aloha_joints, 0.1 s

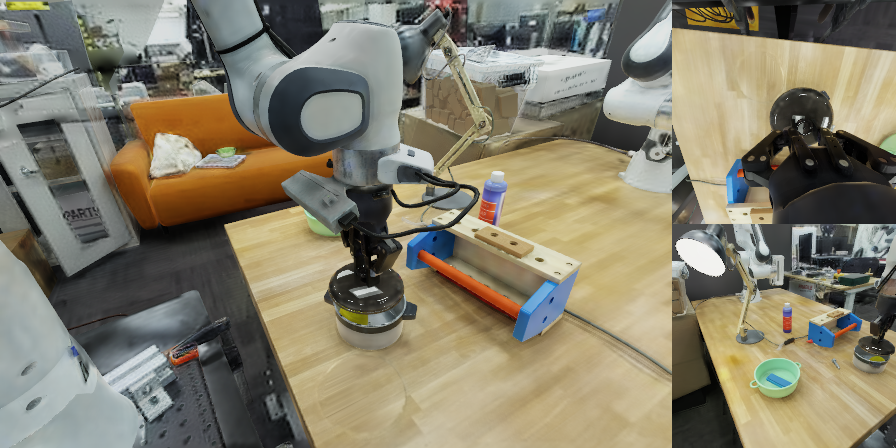R joints 9 6 -7 -153 5 160 -2, 419 15 121, 1 1 -100, 3 100 1, 31. Camera 160 -330 457, 45 75 -49, 84 -54 -5
[0.165, 0.104, -0.120, -2.672, 0.087, 2.786, -0.029, 0.35]

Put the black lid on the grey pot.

[0.162, 0.178, -0.108, -2.646, 0.094, 2.833, -0.062, 0.00]
